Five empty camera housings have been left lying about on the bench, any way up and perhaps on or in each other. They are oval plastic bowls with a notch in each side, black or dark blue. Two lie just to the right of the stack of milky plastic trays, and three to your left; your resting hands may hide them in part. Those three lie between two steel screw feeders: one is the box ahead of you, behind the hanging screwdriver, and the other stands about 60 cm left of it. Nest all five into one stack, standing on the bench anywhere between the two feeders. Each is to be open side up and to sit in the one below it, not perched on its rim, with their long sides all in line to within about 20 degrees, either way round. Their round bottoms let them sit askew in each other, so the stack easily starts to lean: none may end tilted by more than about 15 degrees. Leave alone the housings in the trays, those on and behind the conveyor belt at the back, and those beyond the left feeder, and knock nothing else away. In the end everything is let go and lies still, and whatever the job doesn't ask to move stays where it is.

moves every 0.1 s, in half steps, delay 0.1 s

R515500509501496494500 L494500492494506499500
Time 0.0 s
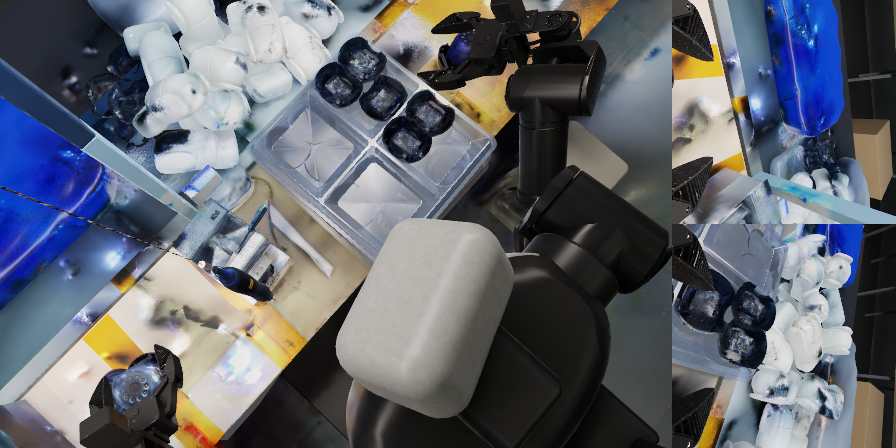C580 R537720374422558524531502595092e591713283 L410721234455558568584501554092e503710161

R529500518501490489500 L488500484489514499500
R552504530501484476500e585462560 L474500470477524500500
R567508539501478469500e607444574 L468504462470532501500
R573512542502474463500 L462504458466538499500
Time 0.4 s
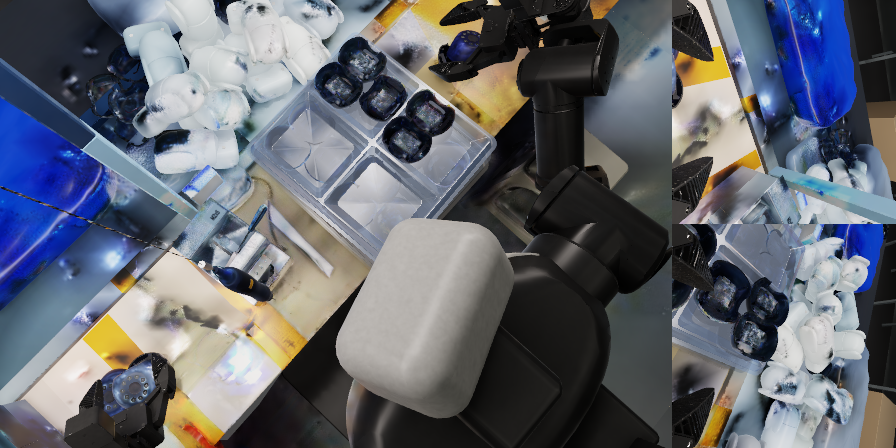C580 R546720380429568517520497598092e603707293 L407721229468568566592506539092e489704151

R572514540500472462500 L464506457465538497500
R567512539502472460500e577416572 L464506457464538500500
R567510539503472462500e575408566 L466508460464538500500
R570514537502472460500 L469510461463538498500
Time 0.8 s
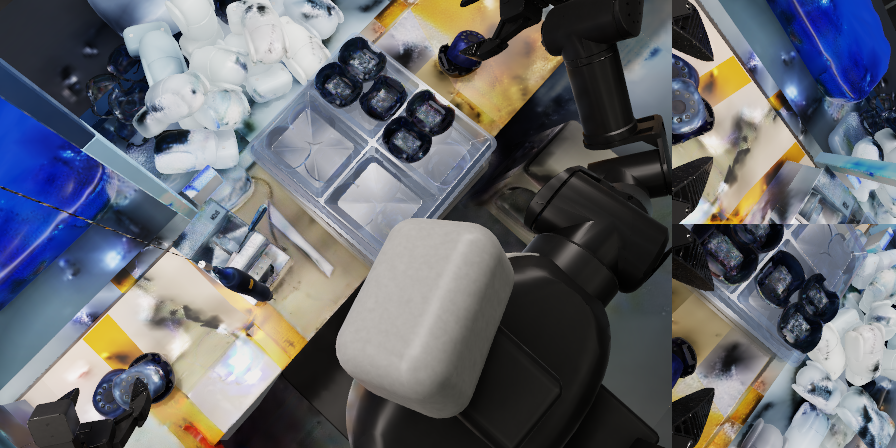C580 R560722388447584506498492600092e617692308 L401722222486583555599511509092e469689140

R570514537500474462500 L470510462465538497500
R568512538500474462500e532408556 L471508459465538497500
R572510540500472462500e529400553 L469508458465538497500
R577512539500474462500 L467508458466538499500
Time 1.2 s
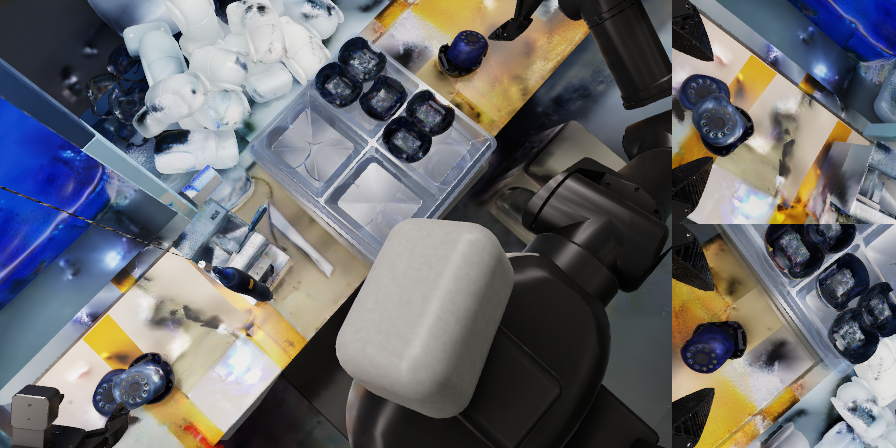C580 R571724395467594499479493598092e624677318 L396724215499593537598508482092e456674136

R575514540502476463500 L465508456466536499500
R559512533501482472500e502430534 L472508464473526498500
R547510527500488480500e503438526 L479508473480518498500e466438509
R529508511499494488500 L492508486490510497500e482462504
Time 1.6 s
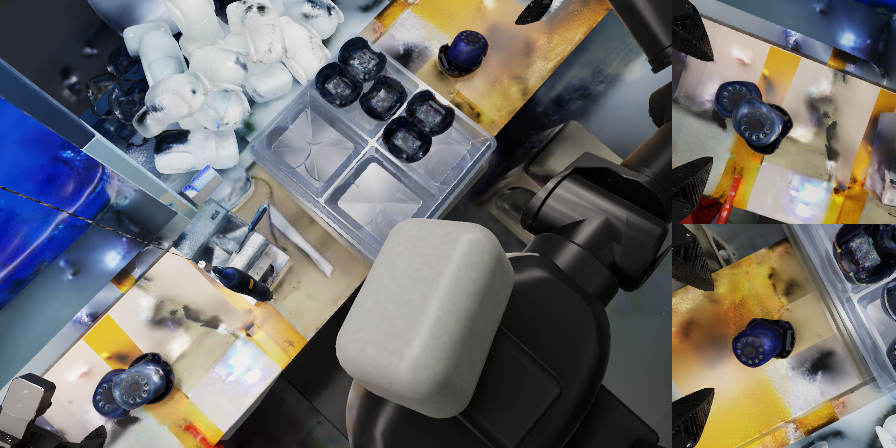C580 R585725403490599497462499592092e625662326 L390725208507598516591501458092e446660138

R513506500 L495504491
L500504497
hold
hold
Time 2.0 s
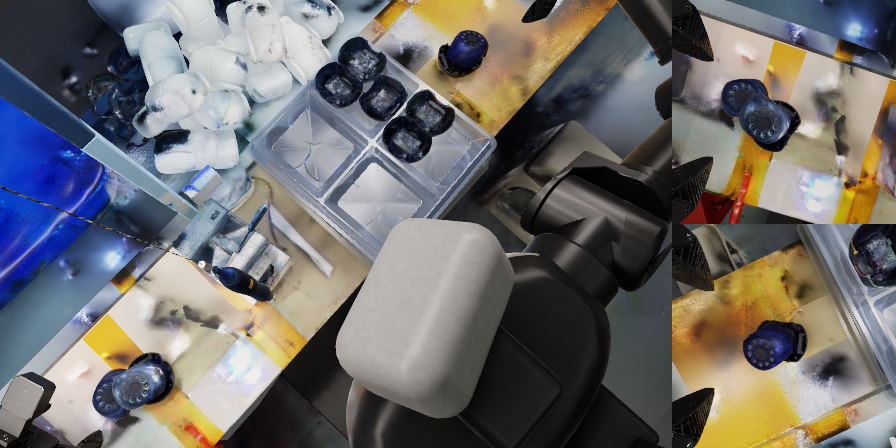C580 R586726403492600496462500592092e625659327 L389726207507599514590500457092e445657138

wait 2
L504510502501508502500
L508520504501514504500
L514546504501528504500
L517564509504540505500
L521578504504544505500
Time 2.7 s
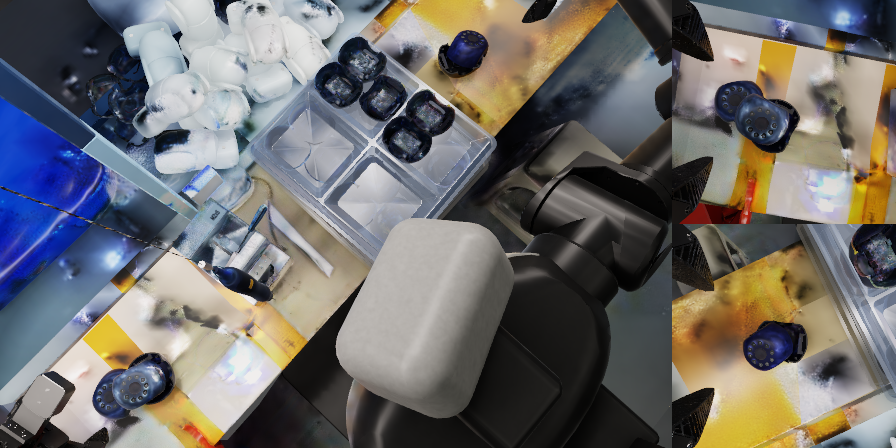C580 R586726403492600496462500592092e625659327 L390731209506599515582504443092e446658138

L522578503502546506500
L522578503502546506500
L521580504502544506500
L511568501500528503500
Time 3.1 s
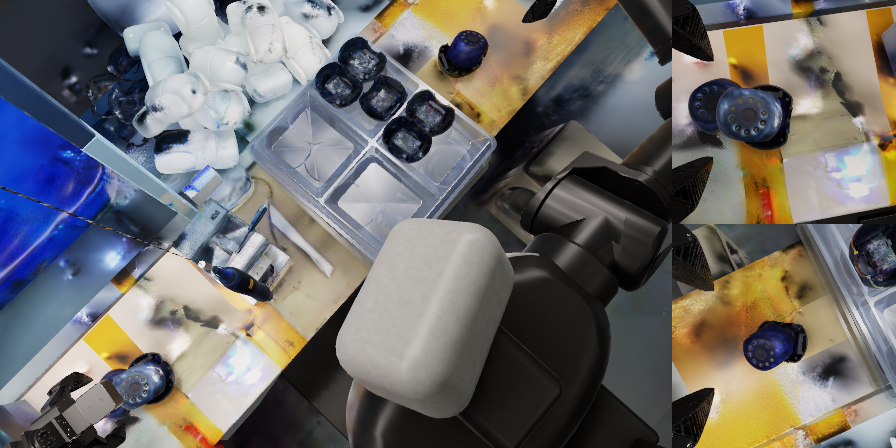C580 R586726403492600496462500592092e625659327 L394746211506598517558511419092e446659138

L507558499498516501500
L501530504500506500500
L505512503
hold
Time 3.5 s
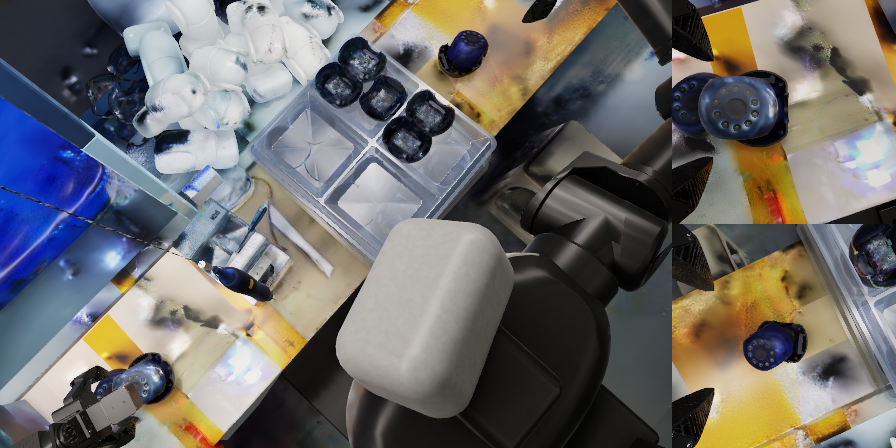C580 R586726403492600496462500592092e625659327 L395755212506599516549511413092e445663141

hold
hold
L501522504501500502500
L503544508504498502500
L507552509
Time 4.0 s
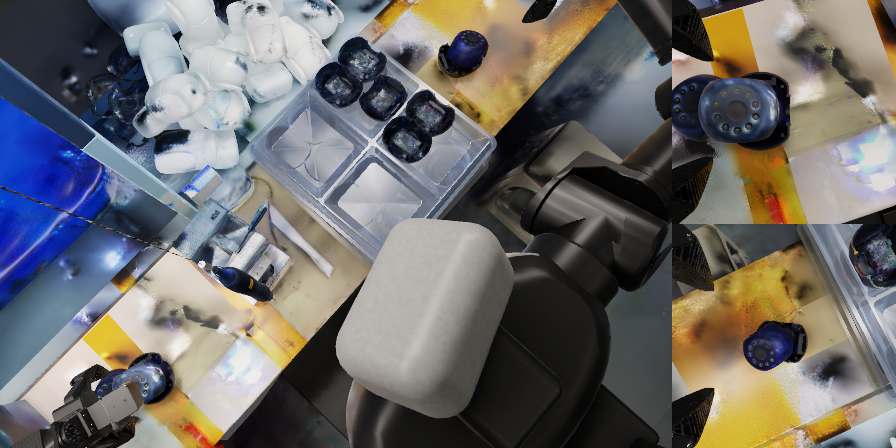C580 R586726403492600496462500592092e625659327 L395758212505598517549512414092e445664141

L506548508503498500500
L502536509
L504528505
L500512503
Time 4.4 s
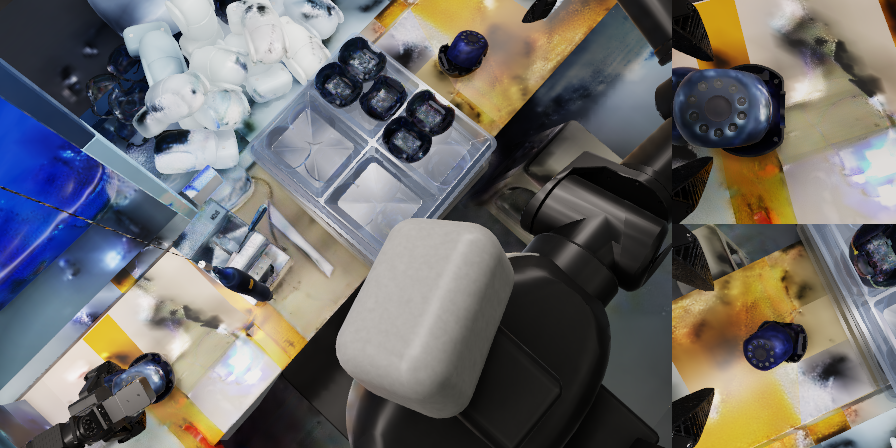C580 R586726403492600496462500592092e625659327 L396767213505598518550513414092e447671143

L500504503
hold
hold
hold
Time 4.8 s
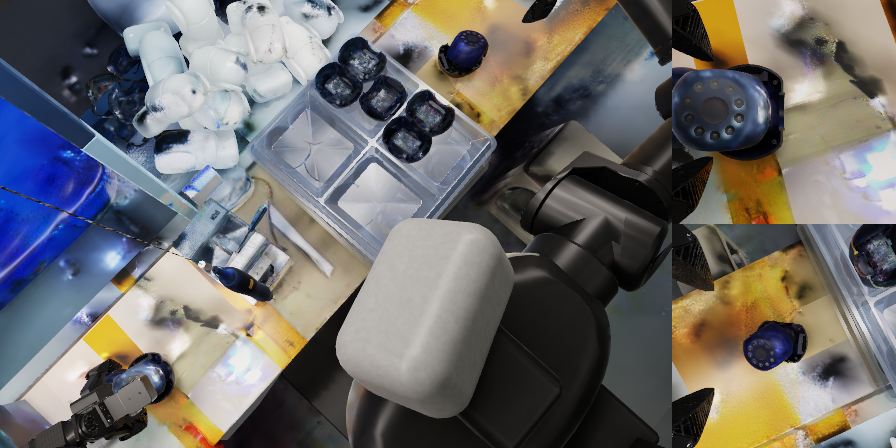C580 R586726403492600496462500592092e625659327 L396768214505598519550514414092e447672143

hold
L500496497500500500472
L500492497500500500472
L499494498500500500476
L498496501500500500489
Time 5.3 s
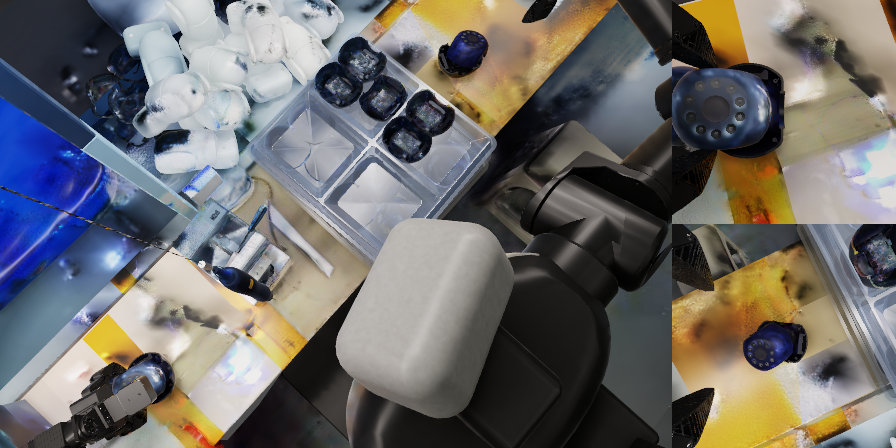C580 R586726403492600496462500592092e625659327 L396767214505598518550514414076e447671143

L500498500500500500489
L500500500500500500489
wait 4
R485490481497500502460 L500484500
R472480461491498505460 L500470500
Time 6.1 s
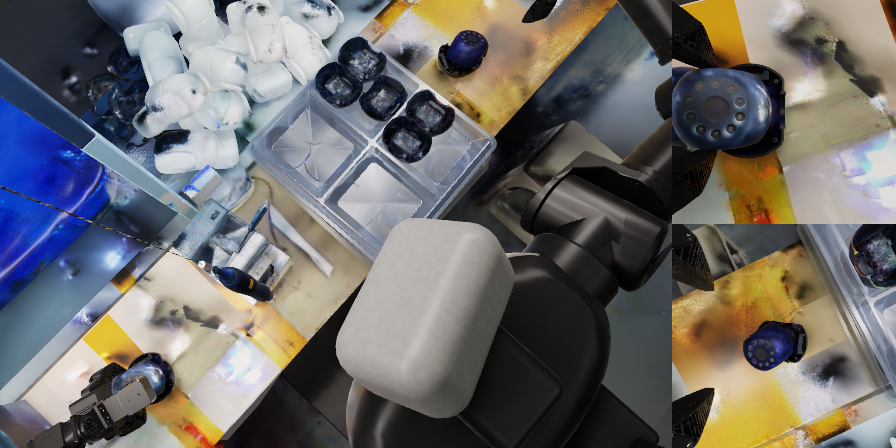C580 R586726403492600496462501592090e626660327 L396767214505598518550513414076e447670143

R446472428483496511460 L501448502506502501490
R428468402474496515464e514494489 L507434502512502499490
R418468389470494516478e512486493 L522432505517502499490
R458480437482496506488 L521456504511502501490
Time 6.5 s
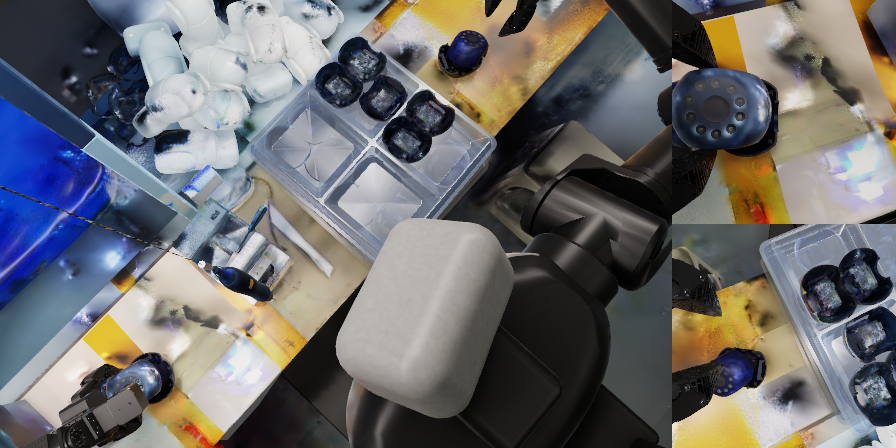C580 R572719383483596478459513590038e627661325 L398754215506596527550521416076e448663138

R455480433482496509500 L540456509514504499490
R433472405471496515500 L553440519527504499490
R417466385465494520500e504482502 L559430523533504500490
R418468386465494520500e504476505 L557428521534502498490
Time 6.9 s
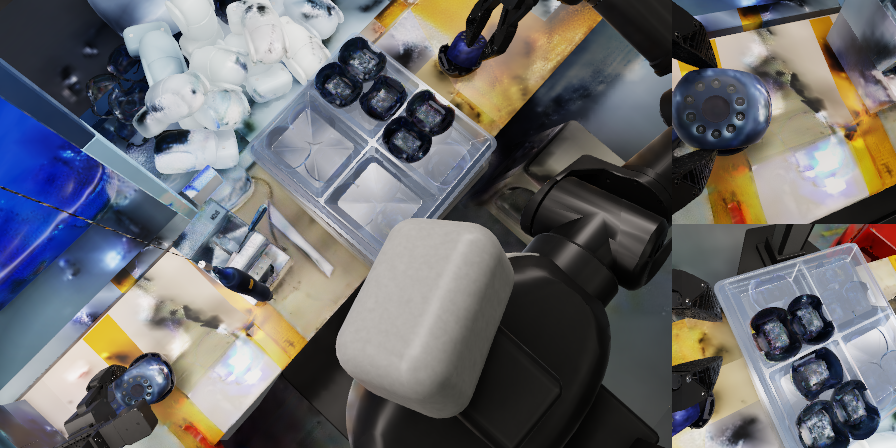C580 R562715368475589463455524586035e628660324 L407745218508592538547530417076e456664131

R425470388464492518500 L559428523534502498490
R423468385462492520500 L560432521536502497490
R421468387462494520500 L561432523537504499490
R420466385460492521500e490486516 L560432521537504499490
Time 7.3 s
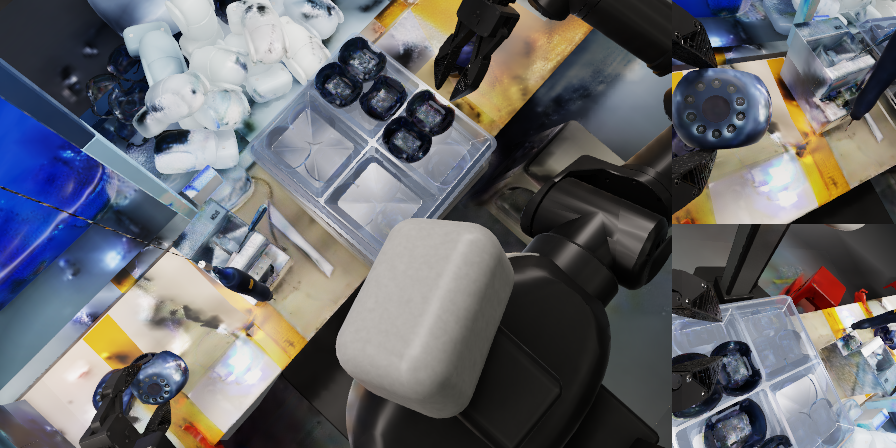C580 R544707342465568436446541574035e627658326 L421730224511577563545552428076e474673126

R421468387459492519500e486482518 L562432520537504499490
R425470386458492518500 L559432520539502498490
R425470386459494519500 L560434521538502496490
R424468387460494521500 L562434520536504497490
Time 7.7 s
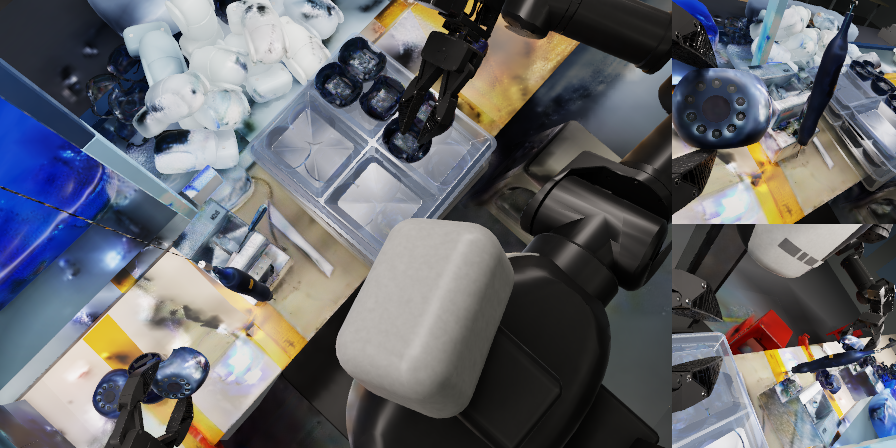C580 R527700318459540418436551557035e623659329 L434716228515557581545569443076e487678125

R424468387460492521500e465530517 L563434522537504499490
R424468387461492518500e457578503 L562434520536504497490
R421466384462492520500 L564434521535504496490
R419460383462492522500 L563434522534504498490
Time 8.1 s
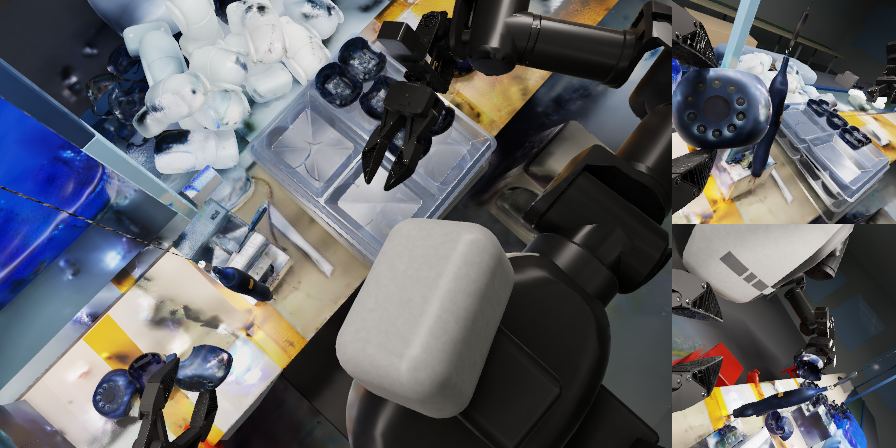C580 R511694295459510409426555539035e615671329 L446702233518534592544581461076e498682126

R421460384462492520500 L566434522533504497490
R421462384464494518500 L564432523533504497490
R421462384466494519500e417612436 L567434524530504497490
R424462384468494518500e411602425 L558442525526504497490
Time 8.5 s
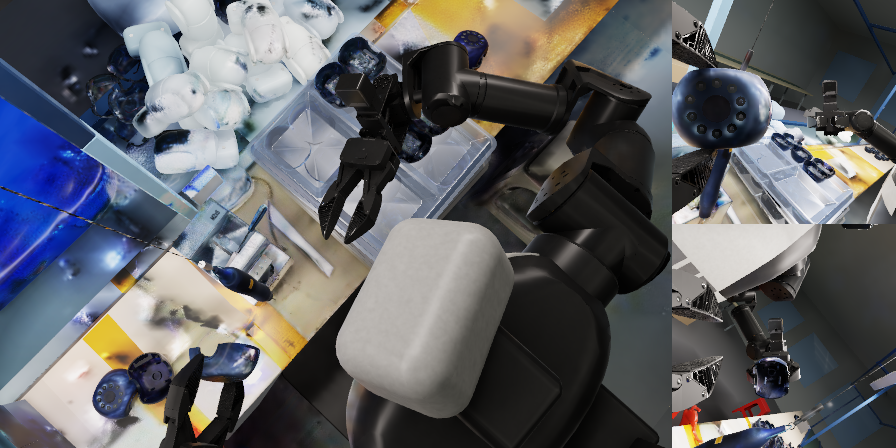C580 R497687275463485408418552524035e603690322 L457690237521514597544587478076e506685128

R424462387470494516500 L555448528523502497490
R444472412477496510500 L535474531514502499490
R462478433487498506500 L519494531507502499490
R481490466494498502500 L506500521
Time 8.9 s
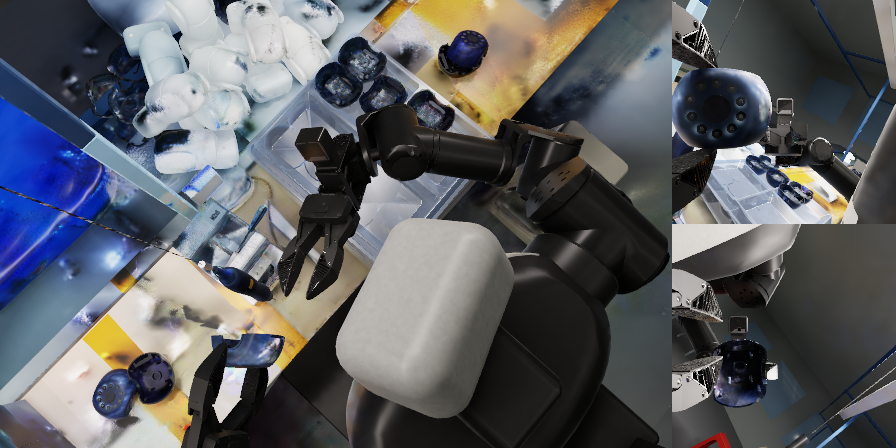C580 R484680255468465412413547513035e589705309 L466682242523502597545588488076e513687132

R494496489 L503498508
hold
hold
hold
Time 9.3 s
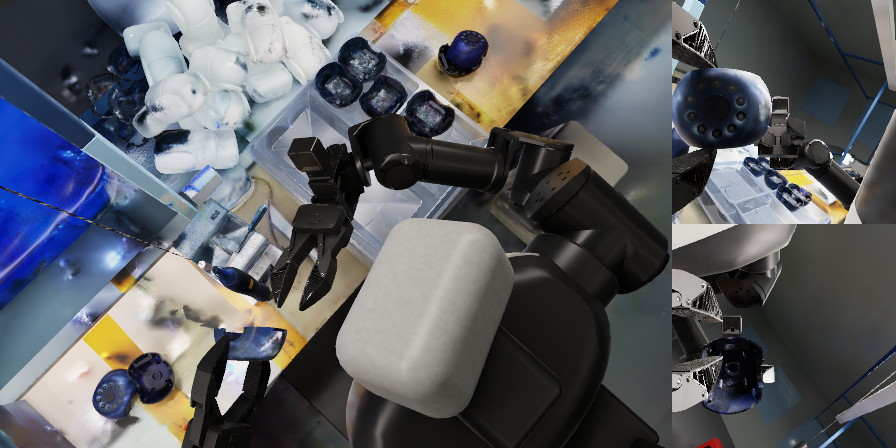C580 R482679252469463412412547511035e584707307 L467682244523501597545588489076e512689133

R493500491497494500500
R485500481493486501500
R481494469488480501500
R482488464487478503500
R487486464491486502500
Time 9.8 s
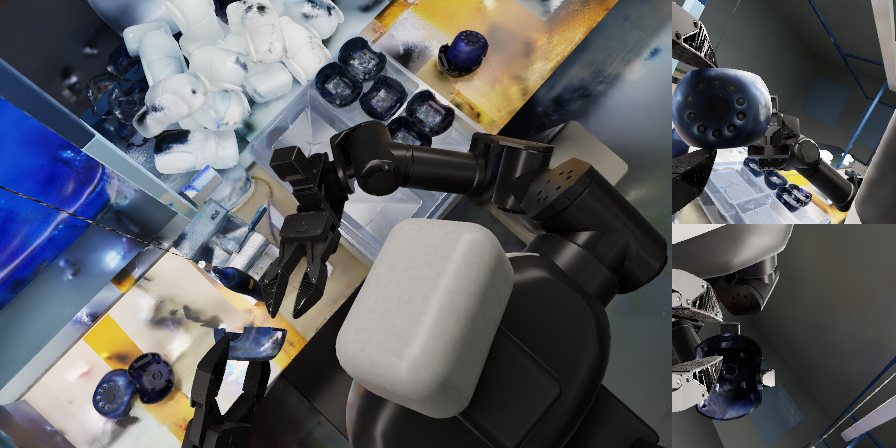C580 R480678248479457412411546499035e578708306 L467682244523501597545588489076e512689133

R489488470
R496490478
R498488481
R500494490
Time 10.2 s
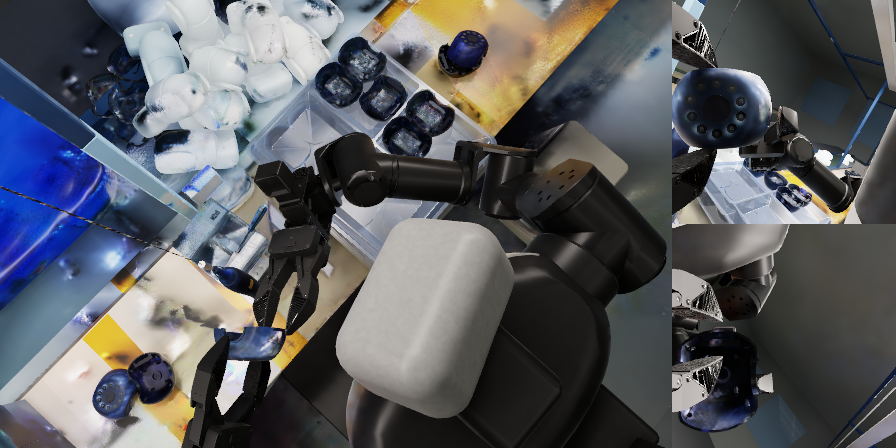C580 R478676242482455412411546494035e573709304 L467682244523501597545588489076e512689133

R501498494
hold
hold
R500498500500500500465
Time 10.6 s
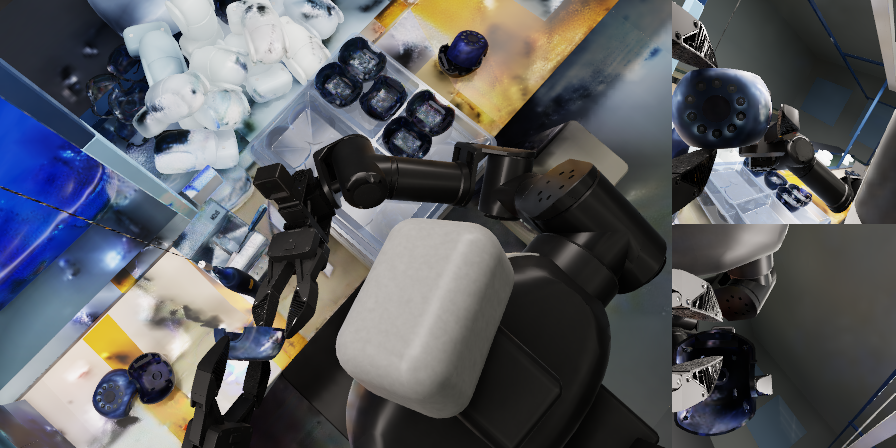C580 R478676242482455412411546494035e572709304 L467682244523501597545588489076e512689133

R500498500500500500465
R500500500500500500475
R500500500500500500484
R500500500500500500484
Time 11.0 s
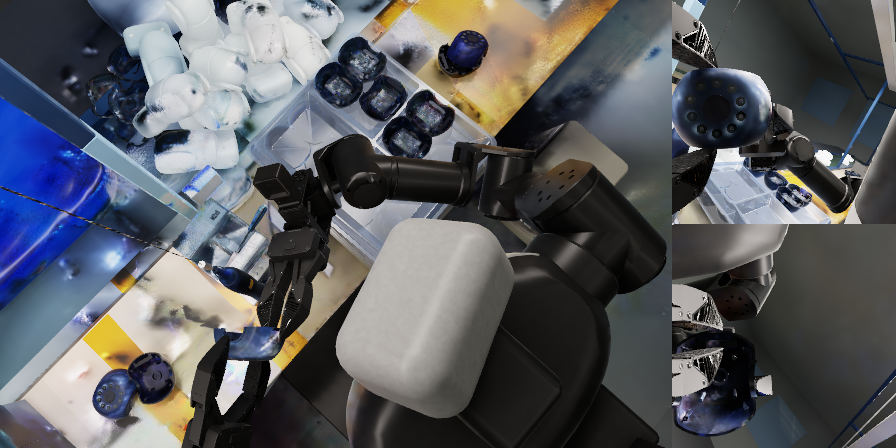C580 R478675241482455412411546494017e572709304 L467682244523501597545588489076e512689133

R500500500500500500484
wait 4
L500500500500500500517
L500500500500500500517
L500500500500500500515
L500500500500500500507
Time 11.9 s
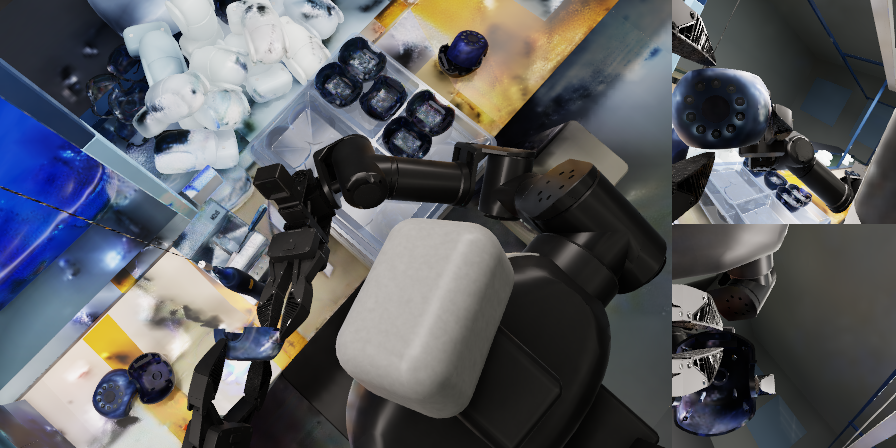C580 R478675241482455412411546494017e572709304 L467682244523501597545588489088e512689133

hold
hold
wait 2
L492500471
L487500441
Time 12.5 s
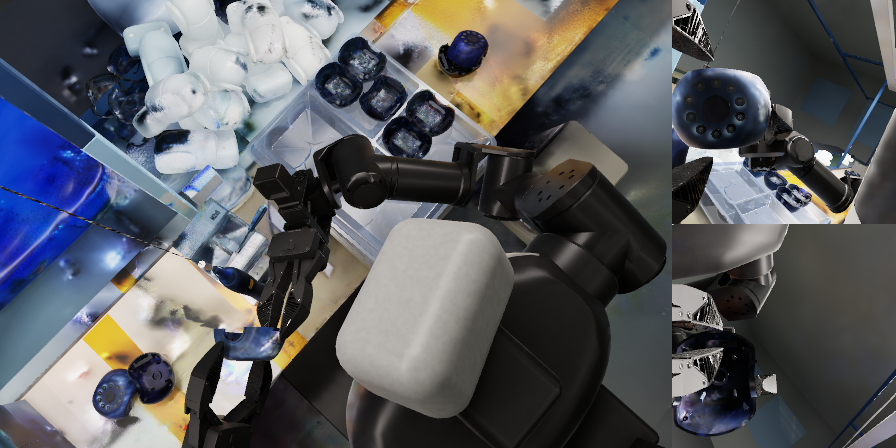C580 R478675241482455412411546494017e572709304 L467681242524499597545589490092e512688132

L479508428
L478508426
L485508456
L493508485
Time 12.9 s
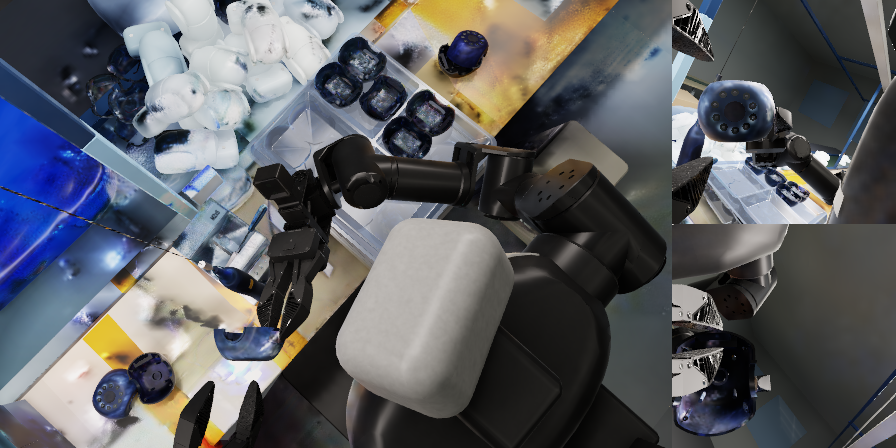C580 R478675241482455412411546494017e572709304 L464682231523499597545589490092e512683128

L500504497
hold
hold
hold
hold
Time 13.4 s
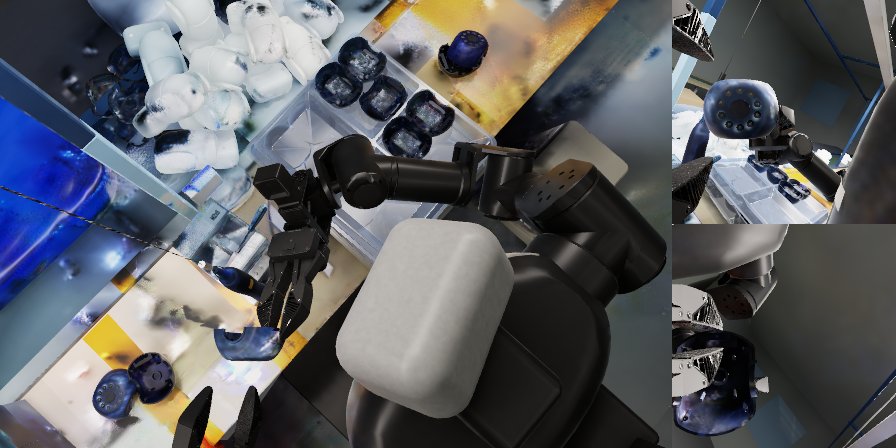C580 R478675241482455412411546494017e572709304 L464682229523500597545588489092e512682127

hold
R509512498508498507490 L497504487494500499500
R516526498516496510490 L493506475490502497500
R524546489529494518490 L495526484474506493500
R530558479538492526490 L497546500461510490500
R531560475542492531490 L502546506456512489500
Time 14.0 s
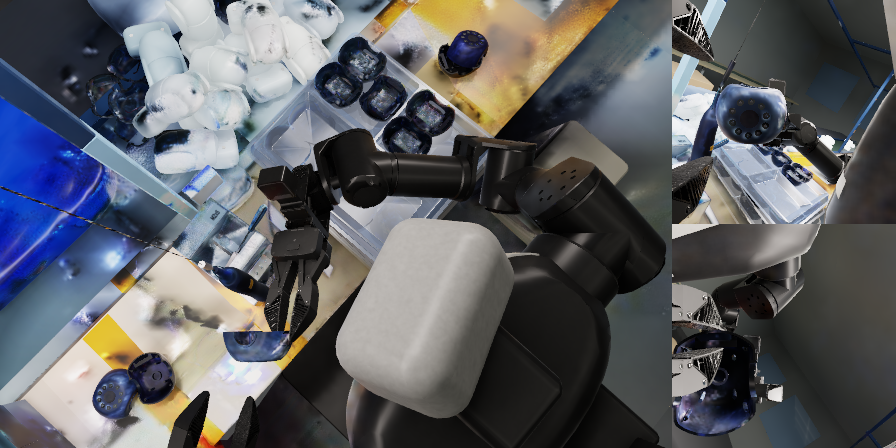C580 R482682240489467406407537498017e573708307 L462687227526512596548584476092e509676124

R531560478543492529490 L503544508455512487500
R528558481543490529490 L506542508455514487500
R525558483543490529490 L506540508455514487500
R520558487543490529490 L506538508456514489500
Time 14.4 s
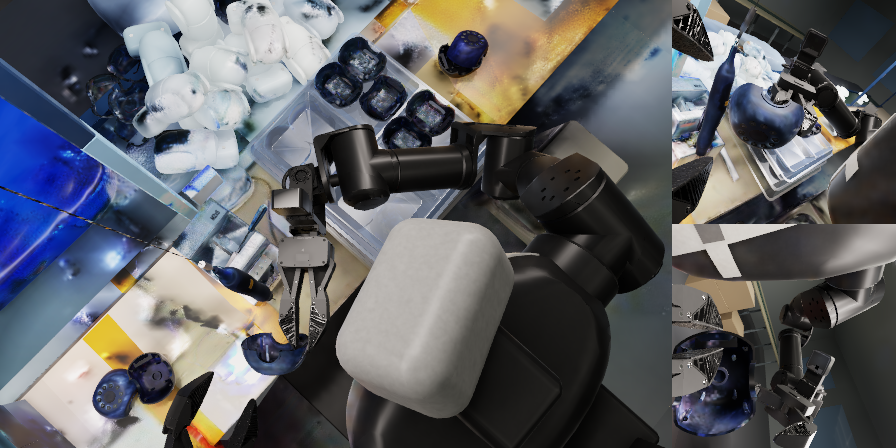C580 R487695236499496400401516501017e572705313 L462696228536540585553566447092e498665118

R517560489543490529490e493490513 L506538508456514489500
R512560493542490531490e490492510 L505538506455514487500
R508558494542490531490 L505538506456514489500
R500562500545490531490 L503538508454514490500
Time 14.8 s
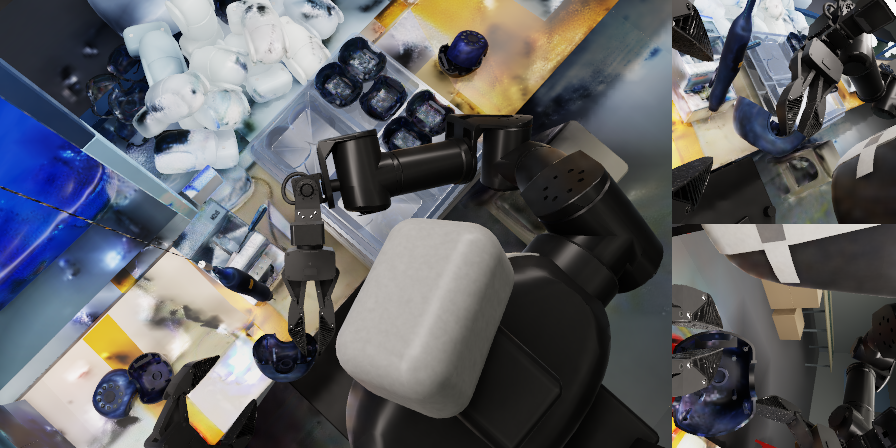C580 R490708234502528404400494496017e571702316 L462705229547561564552539424092e480657118

R494560505543490529490 L505538509455514487500
R486562508543490529490 L505540509455516487500
R481562512542490531490 L503544508455514487500
R474562513542490531490e480494503 L503546508456514489500
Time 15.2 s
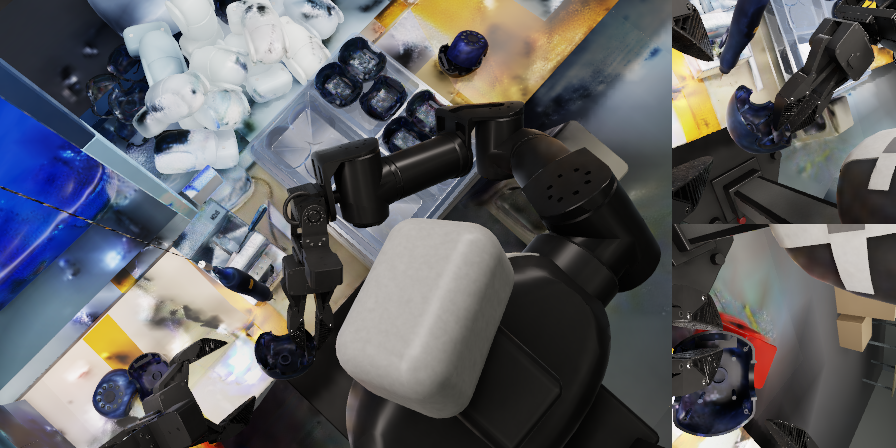C580 R488721235499557418404476485017e567699320 L463713230558573537547507412092e457651127

R468566515542490528490e476498499 L505548506457514491500
R468538492529492521490 L512540506468510492500
R470516478517496512490 L518532504481506495500
R481504482508498507490 L513520500490502497500
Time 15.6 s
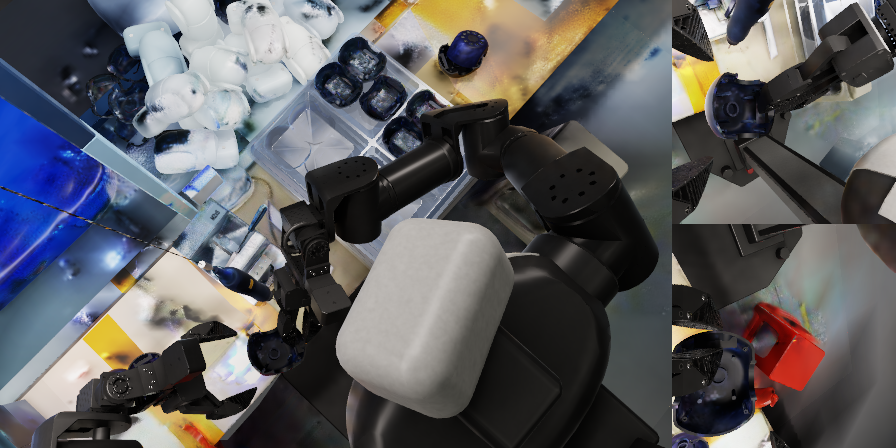C580 R481731236491575434411465472017e562699319 L465722232565575512540480410092e439644143

R492502493 L506508498
R496502501
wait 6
L513518500
L528538501500502500500
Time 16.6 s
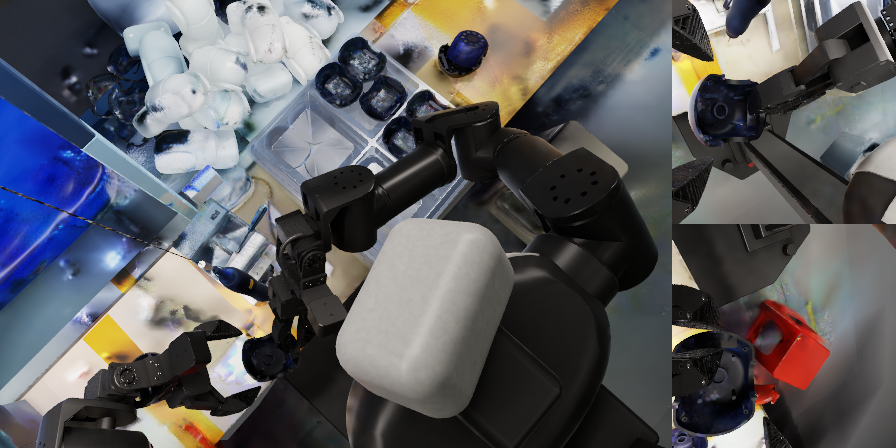C580 R480732235491576435411464471017e559699319 L466725232565575512540479411092e437644146

L536542497
L536536500
L527528502
L520520500
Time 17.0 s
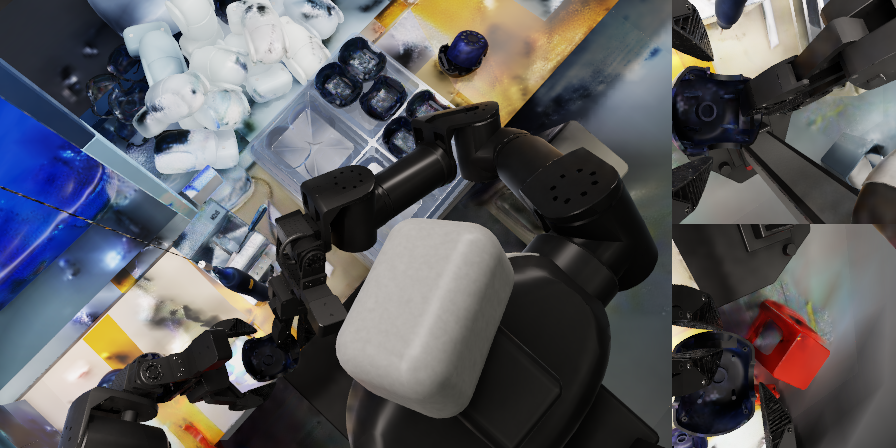C580 R480732235491576435411464471017e559699319 L471731232565575511539479410092e435644148

L510510500
L504504499
hold
hold
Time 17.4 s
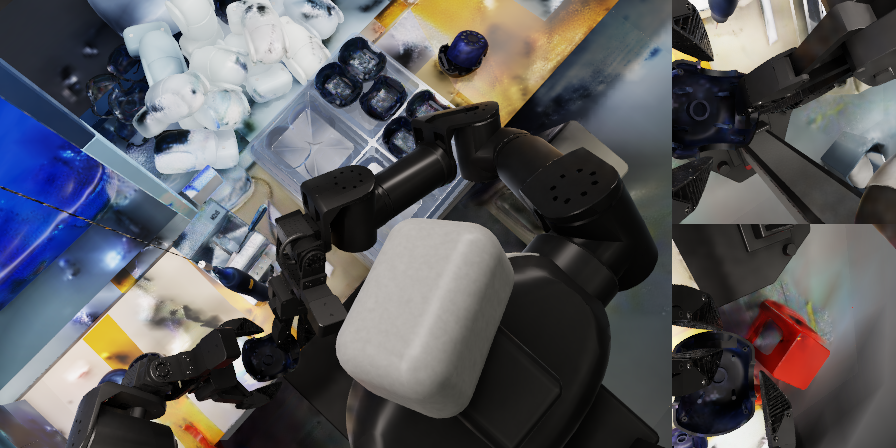C580 R480732235491576435411464471017e559699319 L473733232565575510539479410092e434644149

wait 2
L497498500501500502472
L494494499501500502472
L497494500500500500476
L498496501500500500489
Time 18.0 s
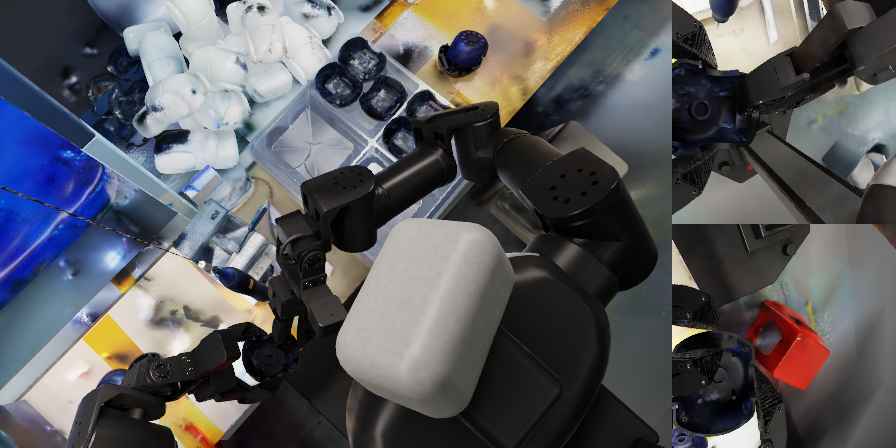C580 R480732235491576435411464471017e559699319 L473733232565575510539479410076e435644149

L498496501500500500489
L498496501500500500489
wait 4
R501502502500500500520
R501502502500500500520
R501502502500500500517
R502500499500500500507
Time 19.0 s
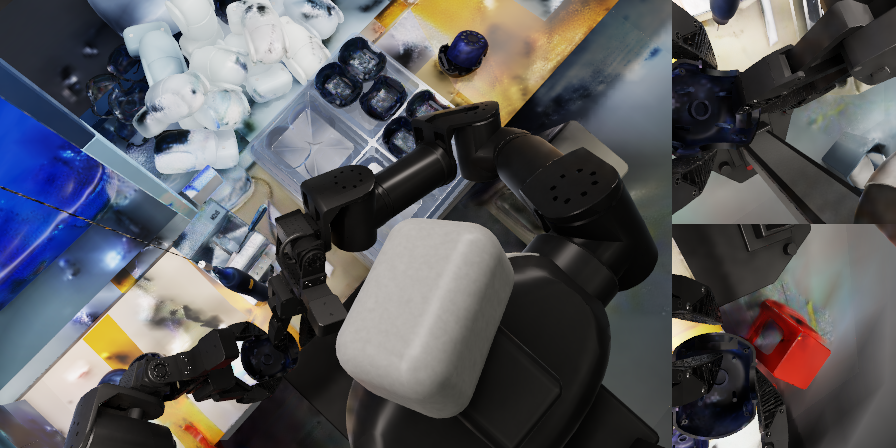C580 R480732235490576435411464471034e559699319 L473732232565576510539479410076e435644149

hold
hold
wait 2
R501484512
R504470525
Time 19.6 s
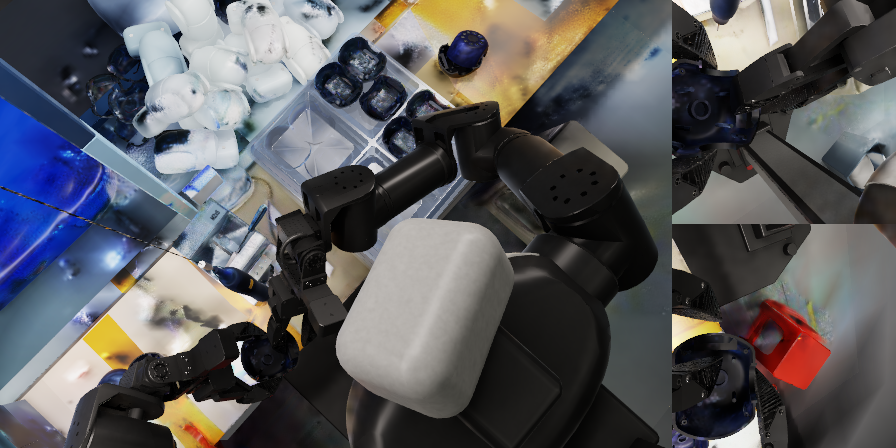C580 R480731235491576435411464471035e560698319 L473732232565576510539479410076e435644148

R502460534
R500458536
R497474522
R496490508
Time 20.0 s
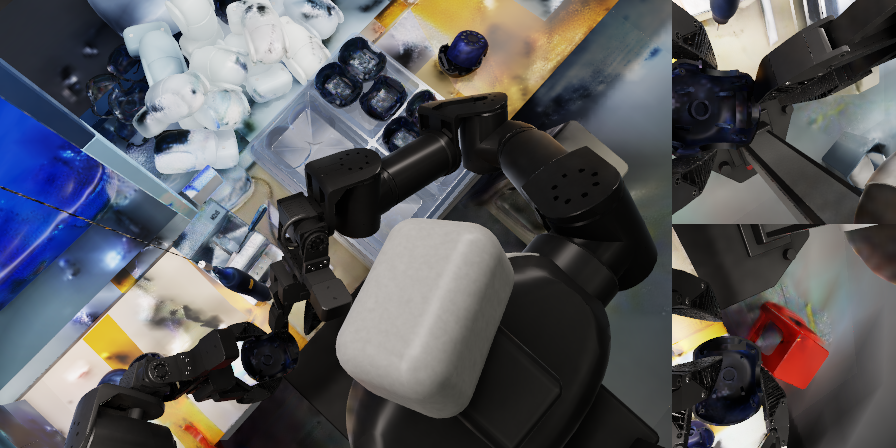C580 R481725241491576435411464471035e561696322 L473732232565576510539479410076e435644148

hold
hold
R501488512499502498500 L491510495503492500490
R504478522 L480518488506482501490
R517474545497510500500 L465524482508464501490
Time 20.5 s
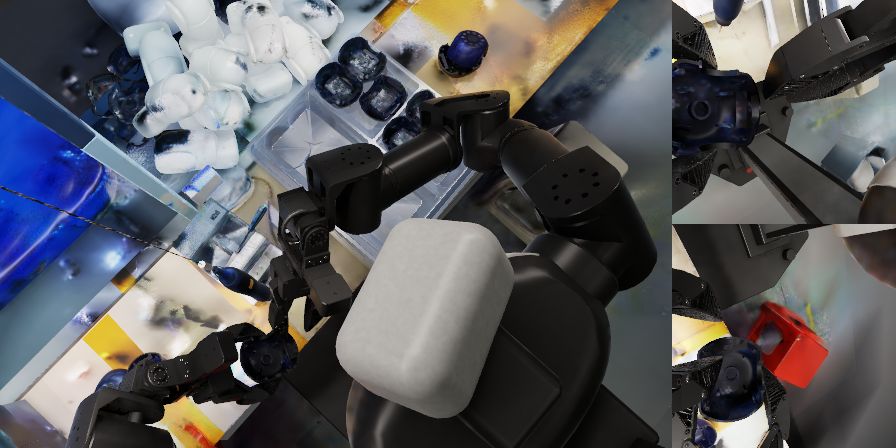C580 R482723243491576435411465472035e564695324 L471734231564576515543481412076e439646143

R531476559494518499500 L452526481512452503490
R544482572493524498500 L453526479514446502490
R548480577492528496500 L456524479514444502490
R551480582492530493500 L457524481514446502490
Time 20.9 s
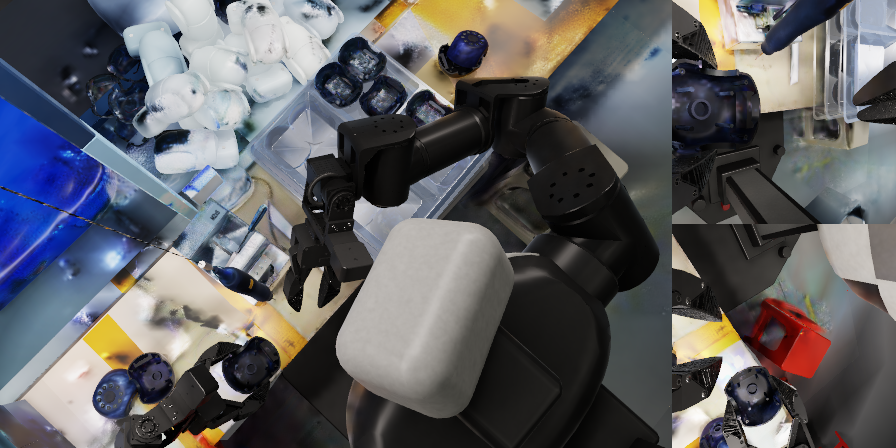C580 R488719255483573434408465485035e577692328 L462739228553574541569490429076e453650130

R551480582492532493500 L458524482516446500490
R551482582492532496500 L457524481514446502490
R551482582492532496500 L460524478514446502490
R554484585492534493500e617414497 L460522481514446502490
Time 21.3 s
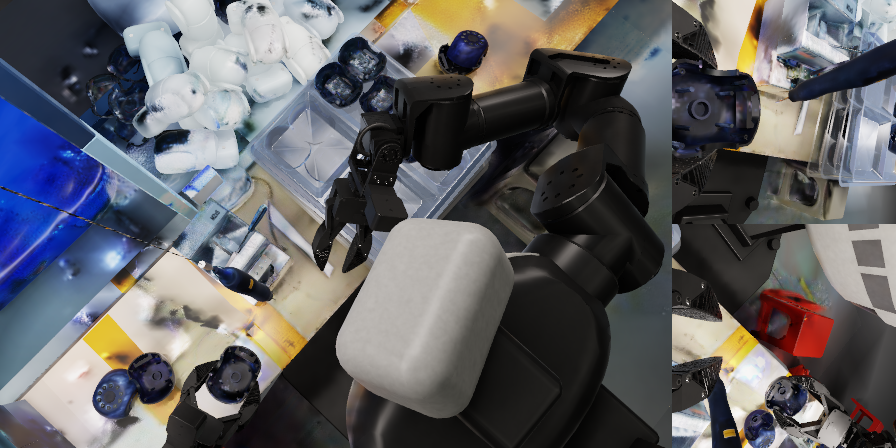C580 R499714271471569434405469508035e601680332 L453743225531569565591498459076e472653120

R554484585492534493500e609388496 L460526478514444502490
R554484582492534493500 L458524479516446500490
R545488567494526492500 L458524479516446500490
R540500550498518491500 L474514490508468501490
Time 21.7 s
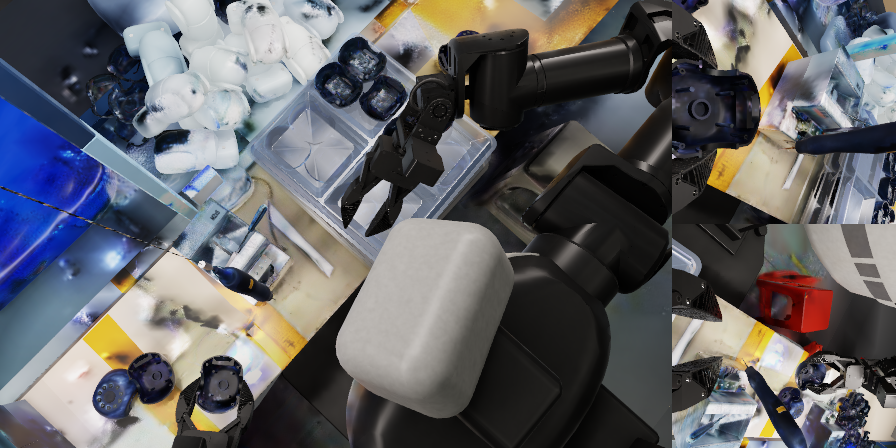C580 R509710287459567438409473531035e621659330 L444748221501562579600502497076e489658116

R541492559493524495500e561582409 L477514490510468500490
R548484574492528496500e559580397 L456518486514454502490
R543480578492528499500 L453530476516446500490
R542484576493526498500 L451528480514448502490
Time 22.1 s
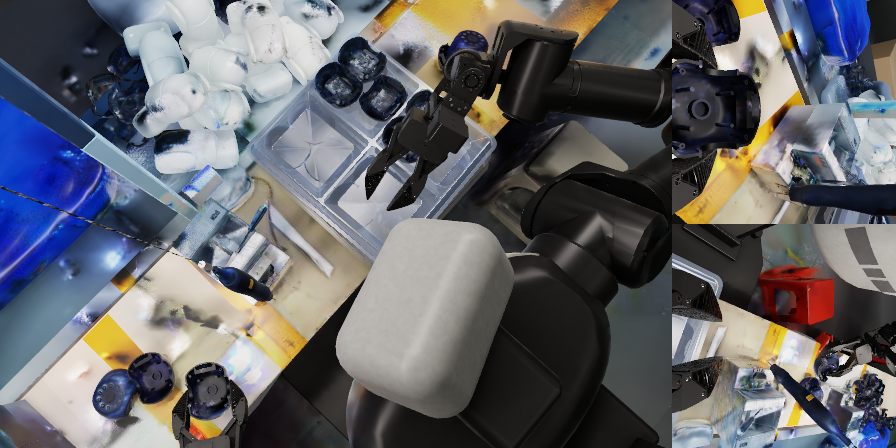C580 R518708299453566441414479546035e631667316 L437751218477555580596503526076e501664118

R530490558496518498500 L462526484511460501490
R521496540499512498500 L471522489510472500490e544544527
R509498518499506498500 L485514494504486499490
R503498508 L493504498
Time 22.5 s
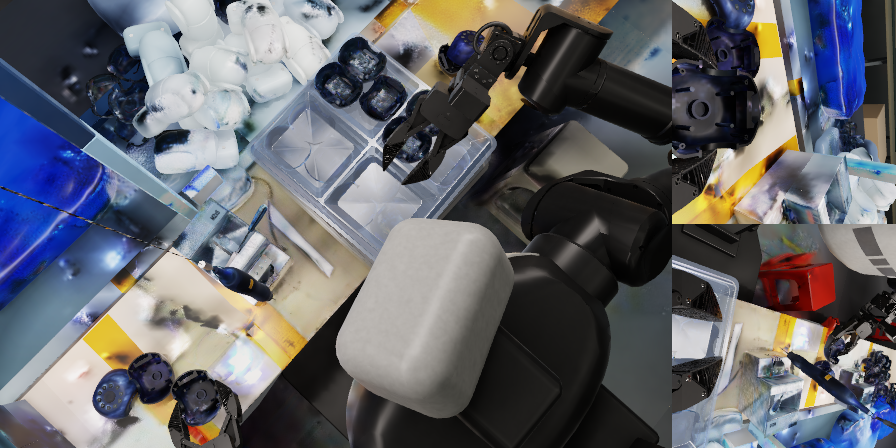C580 R524707309448565445419481555035e635671308 L430756215456549576587500550076e511672122

L496498501
L496498501
L496498501
L496498501
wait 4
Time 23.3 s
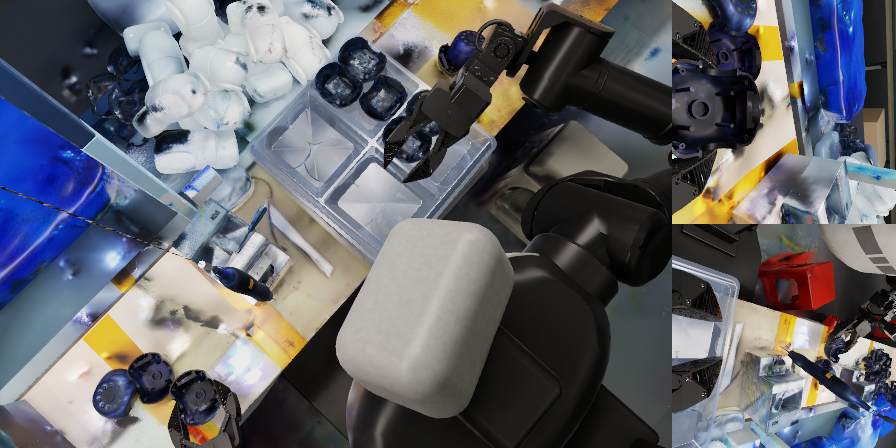C580 R524706309448565446419482556035e635671308 L430756215456549575586500551076e511673123

L475502504
L452502510
L418502519
L398504522
L396502523
